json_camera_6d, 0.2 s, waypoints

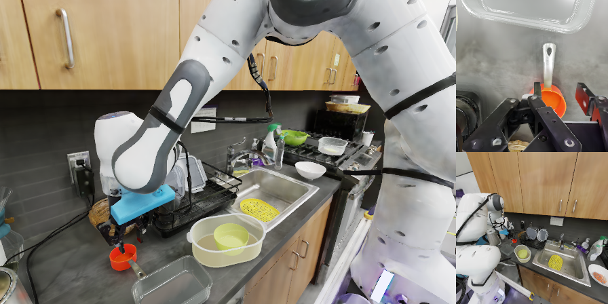R -258 243 586, -4 94 34, -66 23 -72, 47. Camera 547, 6 -95 -32
{"arm": {"position": [-0.258, 0.243, 0.586], "rotation": [0.754, 0.258, -0.604, -0.656, 0.233, -0.718], "gripper": 0.047}}

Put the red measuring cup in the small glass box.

{"arm": {"position": [-0.263, 0.260, 0.596], "rotation": [0.760, 0.246, -0.602, -0.648, 0.211, -0.732], "gripper": 0.047}}
